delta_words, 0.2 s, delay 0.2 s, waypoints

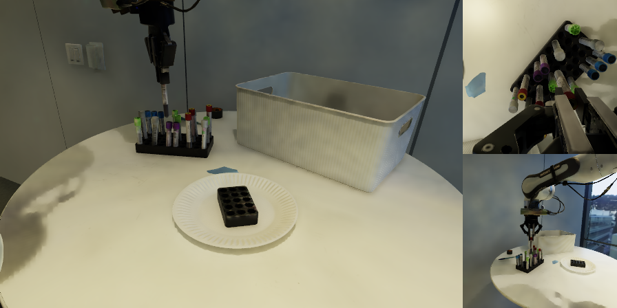R -155 162 732, 2 100 0, -53 1 85, 16. Camera 346, 1 44 90, 100 -3 0

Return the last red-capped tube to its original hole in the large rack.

R left 8 down 33 away 12 tipleft 1 close 16
